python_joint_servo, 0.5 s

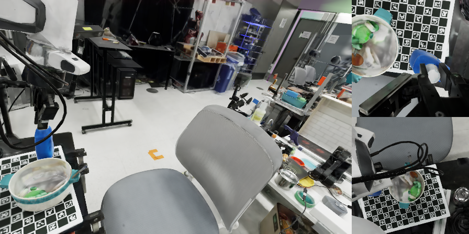R joints 6 -29 18 -166 11 125 -2, 249 106 331, -21 -7 -97, -26 96 -1, 23. Camera 312 -400 657, 54 69 -49, 84 -50 22
arm.servo_j([0.106, -0.512, 0.310, -2.889, 0.195, 2.175, -0.036])
arm.gripper.move(0.023)

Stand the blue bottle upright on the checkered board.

arm.servo_j([0.120, -0.467, 0.331, -2.923, 0.199, 2.284, -0.057])
arm.gripper.move(0.000)
